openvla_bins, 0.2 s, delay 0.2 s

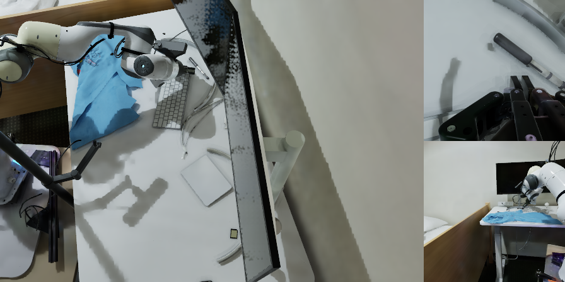R -97 -303 1443, 39 -15 91, 91 19 -36, 8. Camera 1156, -1 -46 -89

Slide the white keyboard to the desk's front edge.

129 122 130 128 126 128 72
